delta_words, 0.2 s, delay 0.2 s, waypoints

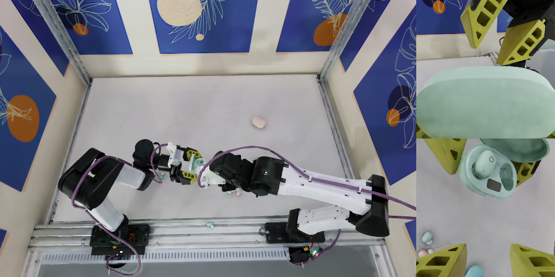R 30 760 346, -36 76 53, -6 -59 81, 35. L -38 794 361, 99 1 -17, -17 -1 -99, 58. Camera 961, -1 86 52, 100 1 0

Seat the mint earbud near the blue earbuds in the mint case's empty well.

R right 18 down 17 near 3 tipnear 9 cw 19 tipleft 10 open 1 L away 1 close 40
